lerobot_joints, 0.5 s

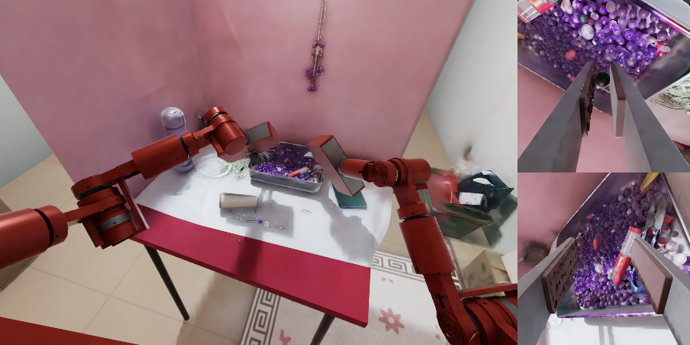R joints 151 -100 -103 -56 14 60 55, 726 -65 98, 76 36 -54, -23 -63 -74, 43. L joints -149 -100 146 -53 -25 61 111, 745 89 82, 59 -28 -76, -14 89 -43, 11. Torso joints 589. Base. Head 8 41. Camera 109 7 575, 74 12 -66, 16 -99 0
{"right_j1.pos": 151.1, "right_j2.pos": -100.3, "right_j3.pos": -103.1, "right_j4.pos": -56.0, "right_j5.pos": 14.1, "right_j6.pos": 60.3, "right_j7.pos": 54.6, "right_grip.pos": 45, "left_j1.pos": -149.4, "left_j2.pos": -99.7, "left_j3.pos": 146.3, "left_j4.pos": -53.2, "left_j5.pos": -24.6, "left_j6.pos": 61.3, "left_j7.pos": 110.5, "left_grip.pos": 11, "t1.pos": 589.3, "forward.pos": 0.0, "left.pos": 0.0, "turn_left.pos": 0.0, "pan.pos": 8.3, "tilt.pos": 41.3}

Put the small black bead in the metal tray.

{"right_j1.pos": 151.1, "right_j2.pos": -100.3, "right_j3.pos": -103.1, "right_j4.pos": -56.0, "right_j5.pos": 14.1, "right_j6.pos": 60.3, "right_j7.pos": 54.6, "right_grip.pos": 44, "left_j1.pos": -147.6, "left_j2.pos": -101.7, "left_j3.pos": 146.8, "left_j4.pos": -46.7, "left_j5.pos": -23.1, "left_j6.pos": 55.2, "left_j7.pos": 112.2, "left_grip.pos": 33, "t1.pos": 589.3, "forward.pos": 0.0, "left.pos": 0.0, "turn_left.pos": 0.0, "pan.pos": 8.3, "tilt.pos": 41.3}
